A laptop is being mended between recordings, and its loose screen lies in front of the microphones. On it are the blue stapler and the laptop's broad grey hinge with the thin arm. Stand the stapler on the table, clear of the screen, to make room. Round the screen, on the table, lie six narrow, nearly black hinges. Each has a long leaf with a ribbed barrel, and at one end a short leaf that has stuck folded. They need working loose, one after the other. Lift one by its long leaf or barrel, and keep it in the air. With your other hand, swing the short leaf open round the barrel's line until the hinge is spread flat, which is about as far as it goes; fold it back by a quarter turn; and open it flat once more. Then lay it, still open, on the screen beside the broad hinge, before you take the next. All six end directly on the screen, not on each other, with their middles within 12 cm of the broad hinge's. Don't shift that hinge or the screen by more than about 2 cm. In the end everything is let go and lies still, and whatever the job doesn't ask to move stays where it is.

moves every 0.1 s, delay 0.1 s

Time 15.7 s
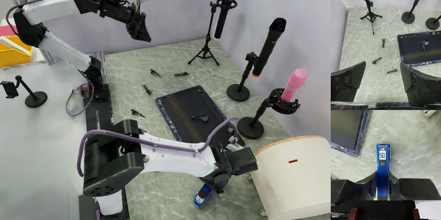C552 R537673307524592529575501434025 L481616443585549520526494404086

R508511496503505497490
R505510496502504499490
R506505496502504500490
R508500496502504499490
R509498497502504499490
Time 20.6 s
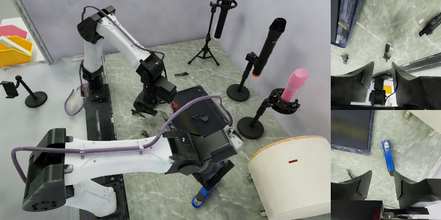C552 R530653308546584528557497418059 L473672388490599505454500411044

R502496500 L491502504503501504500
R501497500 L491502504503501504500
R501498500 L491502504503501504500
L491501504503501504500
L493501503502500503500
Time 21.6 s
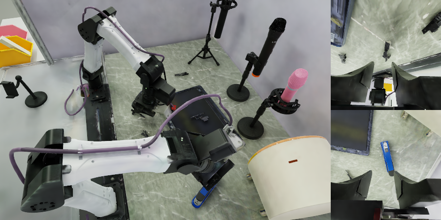C552 R530652308548584527556495418059 L471673388487599508453501412044

hold
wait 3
L504501498499500499486
L506503496498500497486
L508509494497501496490
L509514492496501495500
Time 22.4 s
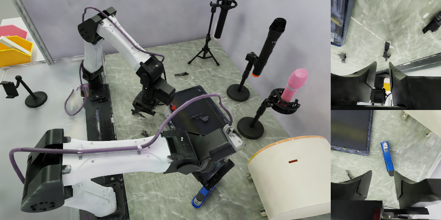C552 R530652308548583528556495418059 L471673389487599508453501412031

L506520492497501495500
L503523493498502496500
L499521495499502498500
L497518496
L499513497
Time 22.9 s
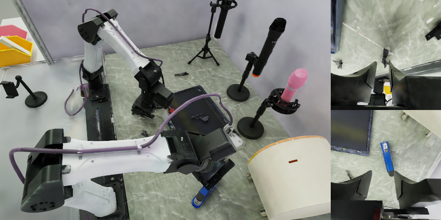C552 R530652308548583528556495418059 L470680388488599507452500412031

L501509496499501499500
L504505495
L505503495
L505503495
L505503495
L504503495499501498484
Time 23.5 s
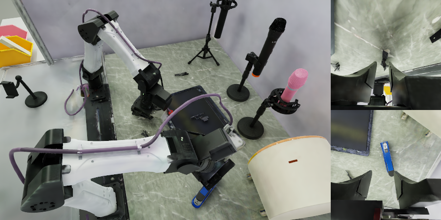C552 R530652308548583528556495418059 L469682389487599507452500412031

L504501496499500498484
L504500497499500499489
L503499498
L502499499
L502498499
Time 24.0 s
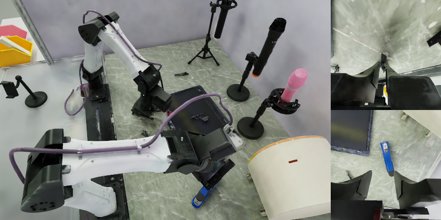C552 R530652308548583528556495418059 L469682388488599507451500413015

L502498499500500499485
L502498499500500499485
L501499500500500500490
L499500501500500500492
L499500501500500500492
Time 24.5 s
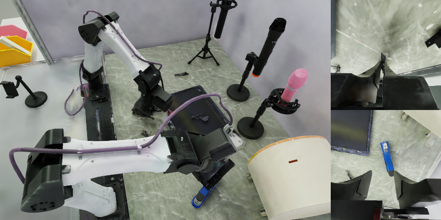C552 R530652308548583528556495418059 L470682387489599507451500413009

L499500501500500500492
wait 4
L493494506502500503492
L486488510505500506492
L487473509505500506492
L490459508504499505492
R500500500500500500464 L502452497499497499492
R500500500500500500464 L511450489495494493492
R505497504503501498474 L518461484493484490492
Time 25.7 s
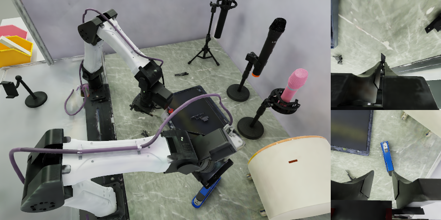C552 R530652308548583528556495418036 L469675388486599509451501413009

R509494508507503496500 L522473481492476490492
R523486525519509492500 L533482476490464490492
R537479542531514488500 L545485473487454489492
R542474564547516488500 L564481471482444487492
R541474580559516491500 L577480470479439486492
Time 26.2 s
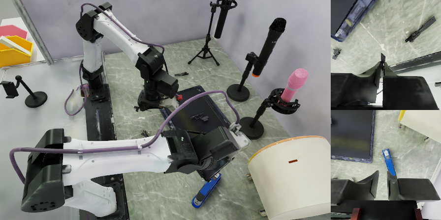C552 R538647315558573536546507412023 L481665380500600494488494401009

R524476589566511499500 L585477473476437488492
R511472592570506505500 L590474475474437489492
R494462585570500510500 L593468482472439490492
R482454578569495512500 L594462488470441491492
R470459566560491515500 L588459497471447491492
